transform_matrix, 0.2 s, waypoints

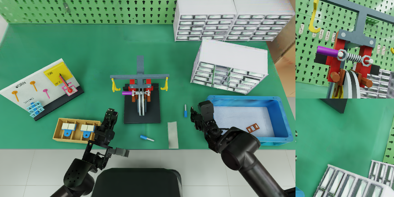R 479 -241 161, 81 14 -58, 26 -95 14, 25. L 434 144 211, 95 -28 12, 6 -21 -98, 34. Camera 138 -19 990, 43 1 -90, 2 -100 0
right matrix: 0.530 0.264 0.806 0.479 0.265 -0.954 0.138 -0.241 0.805 0.140 -0.576 0.161; gripper: 0.025
left matrix: -0.299 0.062 0.952 0.434 -0.937 -0.207 -0.281 0.144 0.180 -0.976 0.120 0.211; gripper: 0.034

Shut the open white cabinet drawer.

right matrix: 0.359 -0.181 0.916 0.526 -0.044 -0.983 -0.178 -0.334 0.932 0.024 -0.361 0.202; gripper: 0.026
left matrix: -0.319 0.004 0.948 0.453 -0.948 0.004 -0.319 0.101 -0.005 -1.000 0.003 0.229
